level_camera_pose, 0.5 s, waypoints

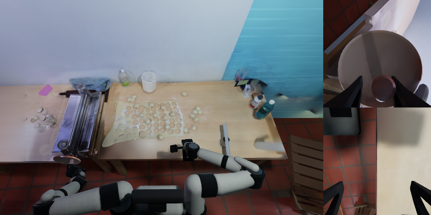R 157 1136 396, 0 100 4, -2 -4 100, 89. L -569 1145 312, -71 45 55, -53 -85 1, 37. Camera 1270, 0 84 55, 100 0 0
R539784349500600504498496600089 L358786328429545555447415501037

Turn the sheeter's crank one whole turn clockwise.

R539784350500600504498496600089 L358785329450566556420441499038
